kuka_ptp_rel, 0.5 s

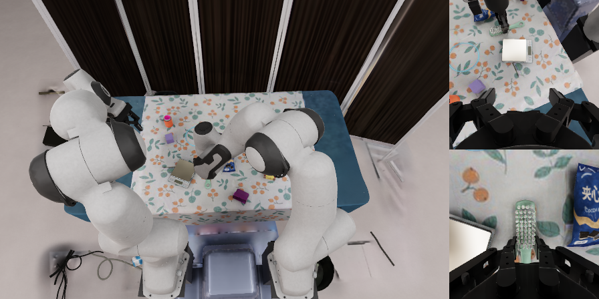R joints 28 27 12 -131 -14 156 6, 397 97 25, 0 0 -100, 1 -100 0, 26. L joints -2 1 29 -127 -18 107 101, 425 393 239, -15 -40 -91, -93 36 0, 85. Camera -185 10 1137, 53 1 -85, 1 -100 0

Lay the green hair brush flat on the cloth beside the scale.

R: PTP_REL {A1 -1.74, A2 -5.92, A3 6.17, A4 -0.22, A5 1.08, A6 -6.32, A7 -10.27}
R: GRIP(0.1)
L: PTP_REL {A1 0.00, A2 -0.01, A3 0.00, A4 -0.09, A5 0.00, A6 0.00, A7 0.00}
